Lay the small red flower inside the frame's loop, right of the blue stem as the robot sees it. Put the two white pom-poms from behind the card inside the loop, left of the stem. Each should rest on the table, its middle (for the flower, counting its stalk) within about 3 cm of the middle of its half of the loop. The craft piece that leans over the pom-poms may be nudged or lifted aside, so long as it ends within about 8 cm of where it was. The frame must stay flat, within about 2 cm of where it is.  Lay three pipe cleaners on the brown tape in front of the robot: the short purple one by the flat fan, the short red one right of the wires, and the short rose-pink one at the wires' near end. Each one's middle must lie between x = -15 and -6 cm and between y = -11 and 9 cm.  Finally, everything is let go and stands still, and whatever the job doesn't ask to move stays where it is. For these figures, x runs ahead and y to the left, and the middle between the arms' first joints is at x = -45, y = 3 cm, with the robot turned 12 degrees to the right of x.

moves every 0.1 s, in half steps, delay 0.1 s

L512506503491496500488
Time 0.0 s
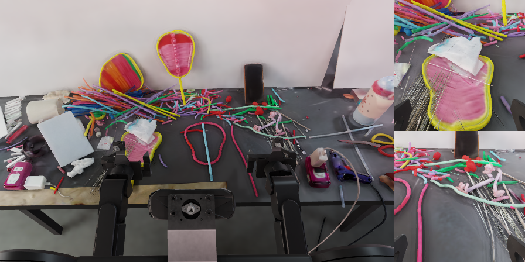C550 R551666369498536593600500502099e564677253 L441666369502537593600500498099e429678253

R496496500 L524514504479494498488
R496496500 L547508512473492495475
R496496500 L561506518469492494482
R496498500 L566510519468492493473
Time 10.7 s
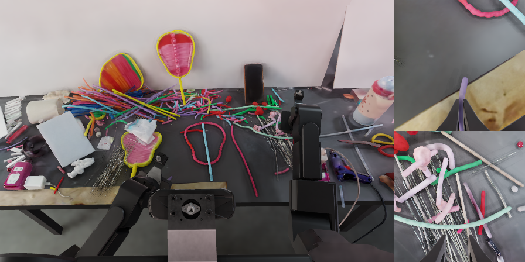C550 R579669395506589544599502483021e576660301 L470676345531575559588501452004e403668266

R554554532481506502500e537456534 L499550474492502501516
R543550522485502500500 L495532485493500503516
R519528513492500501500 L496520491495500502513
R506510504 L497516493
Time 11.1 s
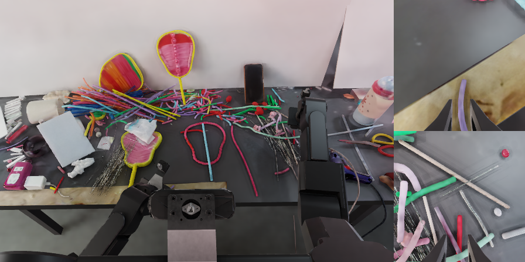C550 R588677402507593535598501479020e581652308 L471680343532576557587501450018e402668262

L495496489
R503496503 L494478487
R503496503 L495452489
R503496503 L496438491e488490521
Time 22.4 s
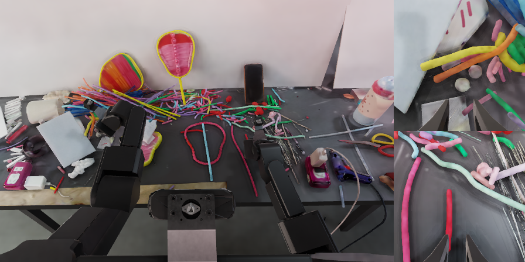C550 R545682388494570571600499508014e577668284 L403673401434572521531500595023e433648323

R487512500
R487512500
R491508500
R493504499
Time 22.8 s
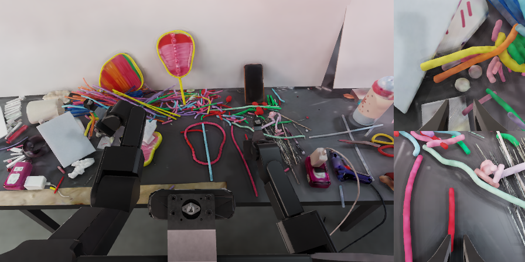C550 R544683388494571570600500508012e577668284 L403673401434572521531500595023e433648323

R496502500
R496502500
R496502500
R496502500
R496502500499500498488
R497502499499500498488
hold
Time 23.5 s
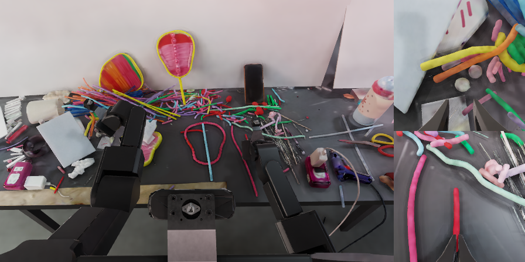C550 R543683388493571570600501509001e576668284 L403673401434572521531500595023e433648323

R507502501
R507502501
R506502499
R506502499
R504502500
R504502500
R504502500
R504502498
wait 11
R502500499500500500514
R502498499500500500510
R502496499496500500516
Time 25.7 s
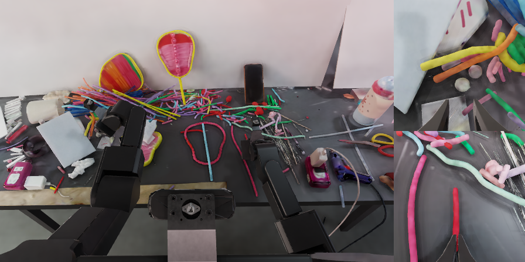C550 R543683388494571570600500508006e576668285 L403673401434572521531500595023e433648323

R502494499491500500508
R501496506496500500505
R499498512
R500504509
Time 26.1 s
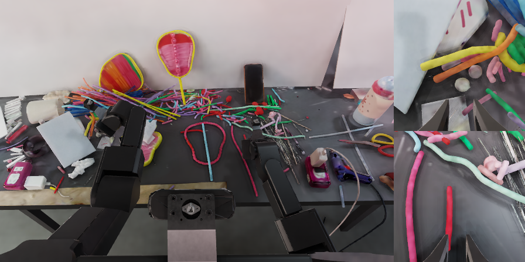C550 R544683387495574567600500508017e576668286 L403673401434572521531500595023e433648323

R499510507
R498508505
R499508503
R499506503
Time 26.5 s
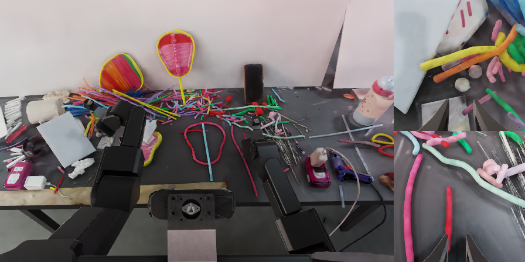C550 R544684388495573569600500508017e576668286 L403673401434572521531500595023e433648323

R498508501
R498508501
R497508499
R497508499
R497508499
R497508499
R497508499
R497498499
R497490499
R496484500
R496476502
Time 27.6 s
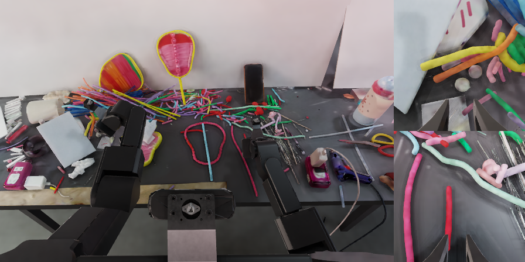C550 R544683388495574567600500508017e576668286 L403673401434572521531500595023e433648323

R493476503503498501505
R490476507505498502505
R486476508505498502505
R484478507
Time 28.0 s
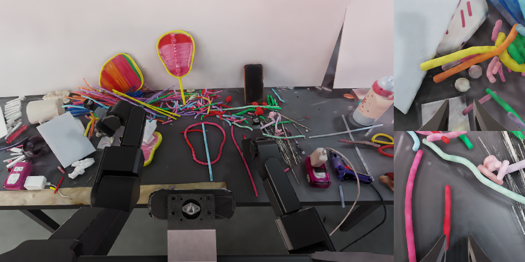C550 R544683387495575566600500508022e576668286 L403673401434572521531500595023e433648323

R485480507
R485480507
R485480507
R487480506
R489484505
R492486506
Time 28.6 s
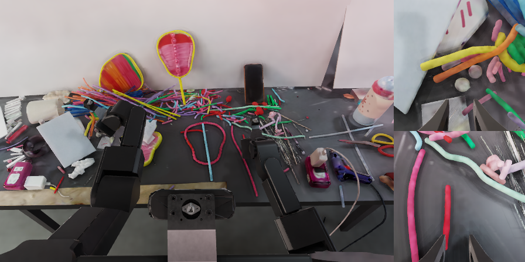C550 R543683387494575566600500508023e576668287 L403673401434572521531500595023e433648323

R496486506
R500488504
R502492504
R502494504
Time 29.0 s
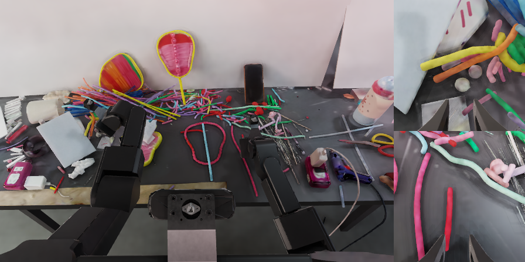C550 R542682387494575566600500509023e575668287 L403673401434572521531500595024e433648323

R503498501
R503498501
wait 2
R491502500497502499500
R482502499
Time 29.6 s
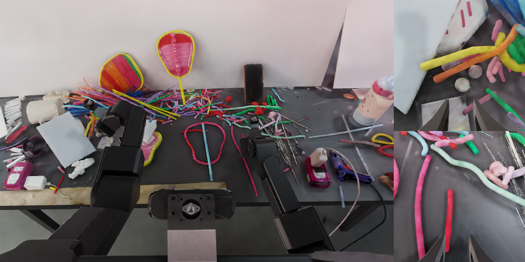C550 R542682388495575566600500508023e575668287 L403673401434572521531500595024e433648323

R474510501
R480522500
R495532498
R500540496493500499500
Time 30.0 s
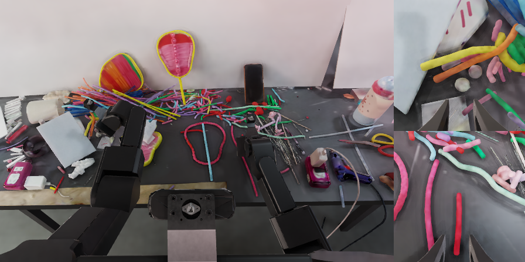C550 R539681388494573568600500508023e573668288 L403673401434572521531500595024e433648323

R499536492493500499500
R497526493
R494520492496498500492
R495520494496498500492
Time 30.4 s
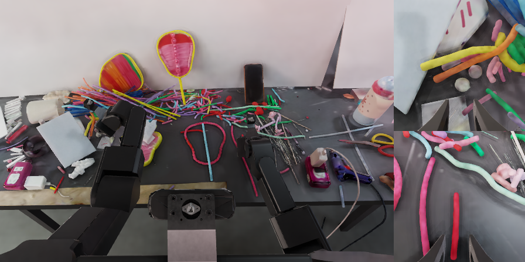C550 R540683389495574568600500508022e573668288 L403673401434572521531500595024e433648323

R497520493
R498516495
R498512495
R498510495
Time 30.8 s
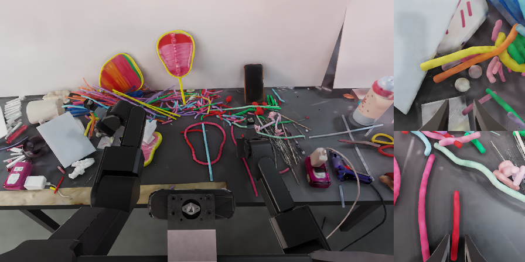C550 R540684389495574567600500508015e573668288 L403673401434572521531500595024e433648323

R498508495498500501494
R498508495498500501494
R499508494
R499508494
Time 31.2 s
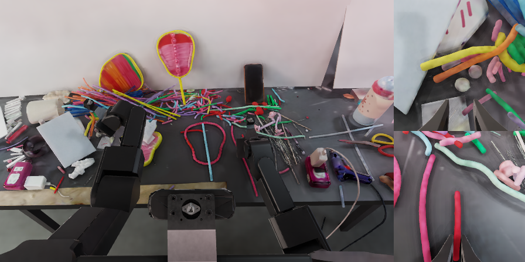C550 R539684389495574567600500508008e573668288 L403673401434572521531500595024e433648323

R500508496
R500508496
R500508496498500501492
R500508496497500499492
R500508496
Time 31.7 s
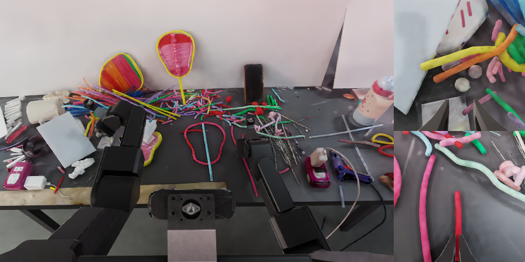C550 R539684389495574567600500508003e573668288 L403673401434572521531500595024e433648323

R500506496
R500506496
R500508496
R500508496
R500508496
R500508496
R500508496
R500508496
R500508496
R500508496
R500506496
R500508496
R500506496
R499484498
R500460500
R500434533
R500414568504500500497
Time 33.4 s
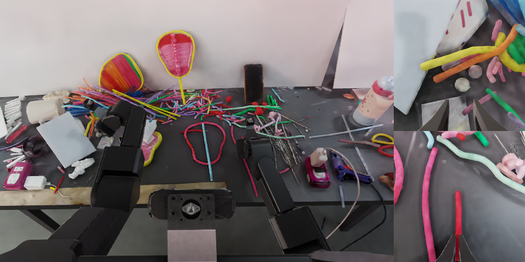C550 R539684387495577563600500508003e573667290 L403673401434572521531500595024e433648323

R500406616507502501497
R499420639505504502497
R502456644500506500497
R505480645497506499497
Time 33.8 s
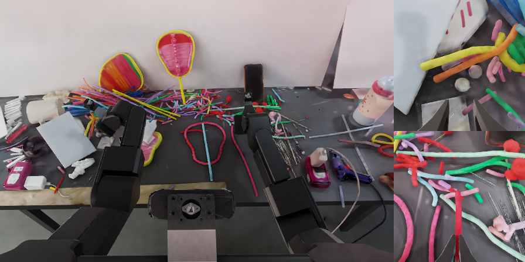C550 R538671407494576564600501508003e569659307 L403673401434572521531500595024e433648323

R506498625493506499497
R507504607493506499497
R507512578496504500497
R507518558
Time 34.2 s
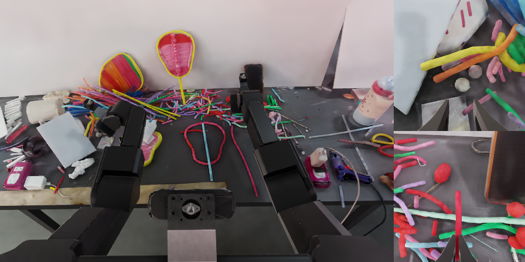C550 R537672429496578563600501506003e563644324 L403673401434572521531500595024e433648323

R509508533
R507492516
R504474514
R503468516
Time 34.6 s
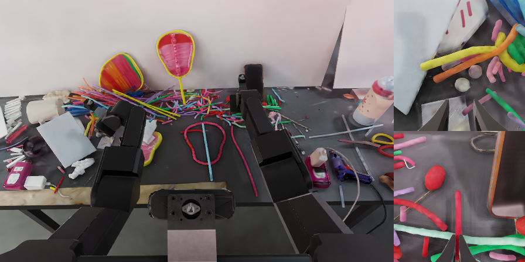C550 R538678433497580560600500505003e560639329 L403673401434572521531500595024e433648323

R503466516
R502472514
R503484507
R503494501
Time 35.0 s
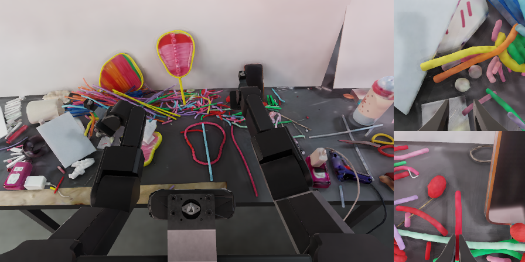C550 R538675435497579562600500505003e560638330 L403673401434572521531500595024e433648323

hold
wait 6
R497500499500490491497
R497498497501480484497
R503494497504464470497
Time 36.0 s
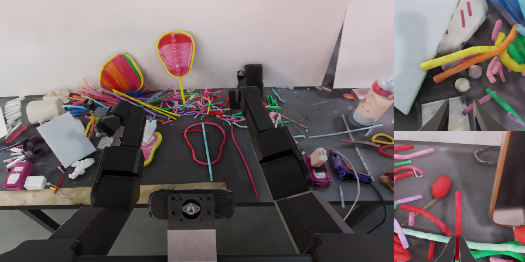C550 R536675435495579561599499510003e561637330 L403673401434572521531500595024e433648323

R510488498505450458497
R513486499505446454497
R507478506507442453497
R498474510509440452497
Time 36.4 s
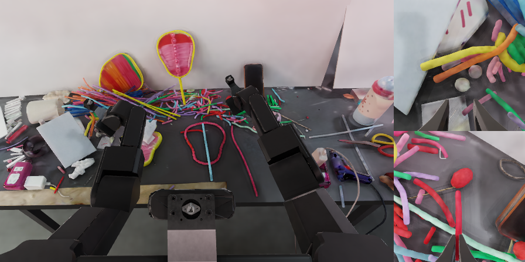C550 R534675433492580560585474546003e566633331 L403673401434572521531500595024e433648323

R501482511509442452497
R504496509506444451497
R510506508504446450497
R508504514504446450497
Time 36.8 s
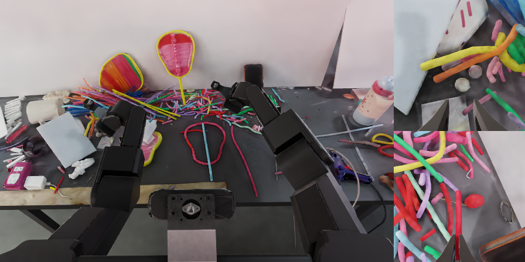C550 R528672434488578562543448574003e568622336 L403673401434572521531500595024e433648323

R504502518504446450497
R499502516503450454497
R483502510503452459497
R487502506504468470497
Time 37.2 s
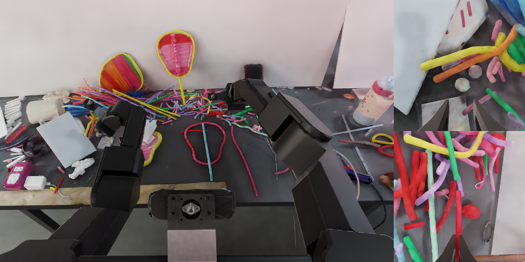C550 R527673436488579560493439579003e563610342 L403673401434572521531500595024e433648323

R501500506502482479497
R508498507501492488497
R508494507501500493497
R502492505
